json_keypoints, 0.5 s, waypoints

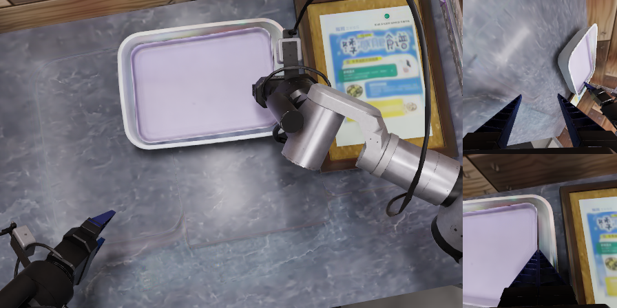R 533 -105 68, 57 5 -82, -7 -99 -11, 3. L 295 276 115, 48 -37 -79, 60 -52 61, 76. Camera 292 32 1011, 11 -2 -99, -18 -98 0
{"right": {"points": [465.4, -111.2, 166.4, 534.3, -94.2, 68.9, 532.7, -116.5, 66.5]}, "left": {"points": [237.4, 320.8, 210.7, 324.3, 251.4, 144.7, 266.2, 301.0, 86.2]}}

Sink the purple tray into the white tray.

{"right": {"points": [465.7, -98.7, 146.2, 533.6, -94.3, 46.9, 532.1, -114.2, 47.0]}, "left": {"points": [237.5, 321.0, 210.7, 324.1, 251.8, 144.4, 266.6, 300.9, 86.5]}}
